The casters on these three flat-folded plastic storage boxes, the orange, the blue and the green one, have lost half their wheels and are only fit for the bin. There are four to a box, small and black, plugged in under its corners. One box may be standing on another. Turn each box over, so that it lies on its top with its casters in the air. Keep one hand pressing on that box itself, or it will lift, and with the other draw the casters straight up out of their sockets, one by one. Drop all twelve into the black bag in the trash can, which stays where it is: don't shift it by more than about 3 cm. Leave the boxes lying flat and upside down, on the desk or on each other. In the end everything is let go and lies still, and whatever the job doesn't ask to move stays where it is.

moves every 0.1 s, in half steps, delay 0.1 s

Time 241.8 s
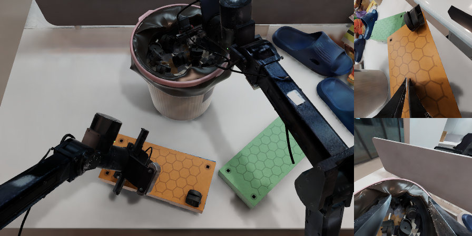C563 R509636389455537581587500548069 L485688308569572507457549424000

R491512360468480473500 L419602446472490555500
R484508331468474471500 L419602446473490554500
R484514321471468471500 L419602446473490554500
R483520322473466474500 L419602446473490554500
R484534324475462476500 L419602446472488555500
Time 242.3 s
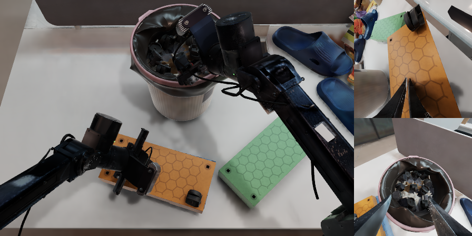C563 R506636355451560564577496563069 L485688308569572507457549424000

R485542322477460477500 L419602446472488555500
R490560329480458477500 L419602446472490555500
R493572337480456477500 L419602446472490555500
R498592348480456477500 L419602446472490555500
R502606355482456476500 L419602446473490554500
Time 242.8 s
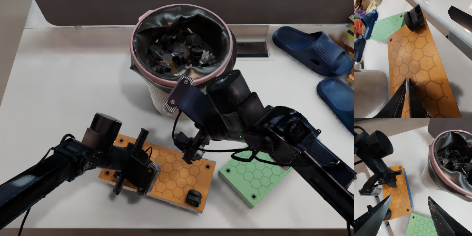C563 R503647316447576537553495585069 L485688308569572507457549424000

R505616370485458481500 L419602446473490554500
R506620383489460483500 L419602446473488554500
R503618428493474490500 L420602448472490555500
R501614466496488493500 L420602448472488555500
R499592491 L419602446472488555500
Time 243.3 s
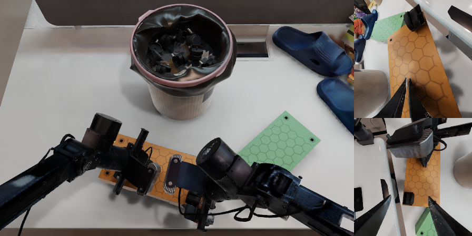C563 R505674290451586515527499596069 L485688308569572507457549424000

R499572498 L419602446473490554500
R499552498497498499460 L420602448473490554500
R502542496496498498460 L419602446473490554500
R503524493496498498460 L419602446473488554500
R503514493496498498464 L419602446472488555500
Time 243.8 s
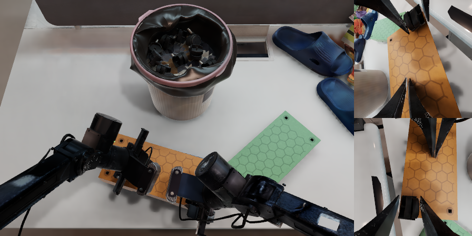C563 R506688289452586514526499596033 L485688308569572507457549424000

R504508495498498497472 L419602446472488555500
R502506496498498497472 L419602446472488555500
R504502495498498497472 L419602446472490555500
R506500494 L419602446472490555500
R507490496497500495490 L419602446472488555500
R508478494497500495490 L419602446472488555500
R507470493495500496490 L419602446472490555500
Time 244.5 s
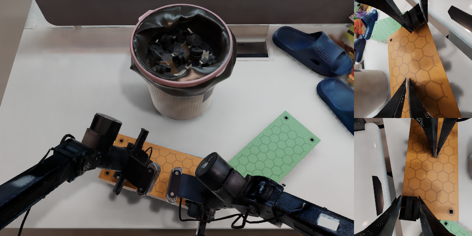C563 R506687289452587514526499597029 L485688308569572507457549424000

R506464494 L419602446472490555500
R506462491496498498490 L417602447472490555500
R509470489494498494490 L417602447472490555500
R500444514501504502490 L419602446473490554500
R488414544509510511490 L417602447473488554500
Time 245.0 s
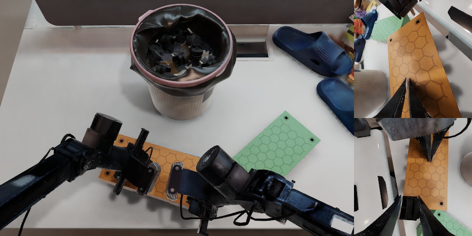C563 R506678289452587514526499596028 L485688308569572507457548424000

R484384585522522522490 L417602447473488554500
R490376608527530526490 L417602447472490555500
R494372621527534530490 L419602446472490555500
R496370625529534533490 L419602446472490555500
R496376635527536537490 L417602447472490555500
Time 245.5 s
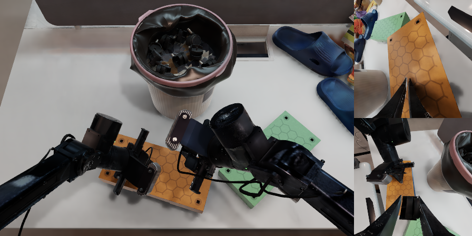C563 R504649311442570541546487588028 L485688308569572507457549424000

R494380643525536541490 L417602447472490555500
R496416661520538537490 L419602446473490554500
R497446673516540535490 L419602446473488554500
R500492678510542529490 L417602447473488554500
R504518675506542527490 L417602447472490555500
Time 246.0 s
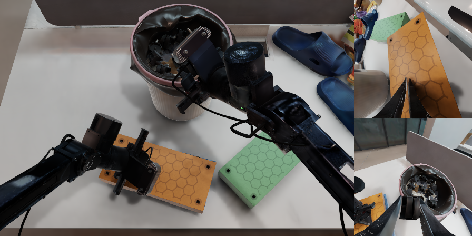C563 R503630349443544570574489566028 L485688308569572507457549424000

R502528645503534522490 L417602447472490555500
R504528618501526519490 L419602446472490555500
R502510564502512513540 L419602446472488555500
R499498527503504508540 L417602447472488555500
R497490507502500503536 L417602447473490554500
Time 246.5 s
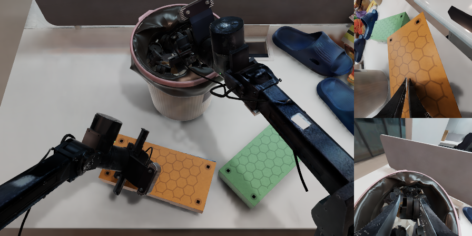C563 R504637376455536582587499549044 L485688308569572507457549424000

R497494502501500502515 L419602446473490554500
L419602446472490555500
R498504501 L418602449472488555500
R498504501 L417602447472490555500
L419602446473490554500
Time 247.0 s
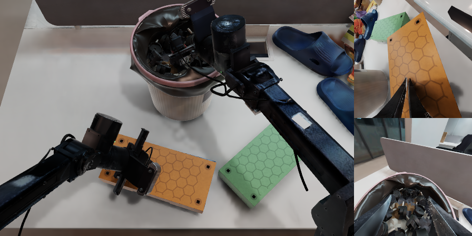C563 R504635376455535582587499548069 L485688308569572507457549424000

L419602446473490554500
L417602447473490554500
L417602447472490555500
R514504481493494497500 L445572464481492537500
R531510463487486494500 L471544481490494521500
R566510432481478489505 L486520493495498511500
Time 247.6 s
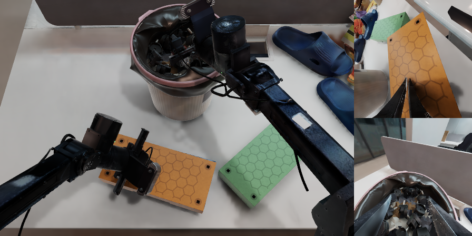C563 R505637374453537580586500551069 L485688308569572507457549424000

R592506415480476487505 L500498500501500502500
R605504401480476487506 L492480498496496501514
R604508397482476488500 L483460497492490498510
R603512395482478488506 L453454502478464488528
R603514395483480489500 L427464505465442480521
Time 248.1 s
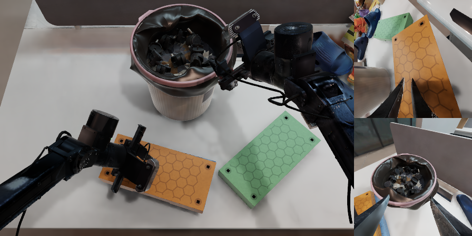C563 R528636355445551566578503563078 L483683309570571510462548421015

R600514398487482492500 L411476506456428474535
R596514403492486491500 L410480502455424472525
R573510425496490491500 L410474502458422470536
R553506446500494493500 L411470504460420469524
R523508470499494496500 L416474503463422467517
